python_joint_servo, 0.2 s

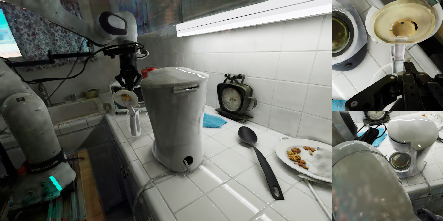R joints 12 -21 -4 -135 -16 97 -34, 366 -18 217, -24 -29 -93, -75 66 -2, 3. Camera 159 -707 403, 45 81 -37, 85 -52 -10
arm.servo_j([0.211, -0.374, -0.068, -2.350, -0.287, 1.696, -0.589])
arm.gripper.move(0.003)

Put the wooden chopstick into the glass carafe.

arm.servo_j([0.227, -0.071, 0.009, -2.149, -0.351, 1.548, -0.489])
arm.gripper.move(0.000)
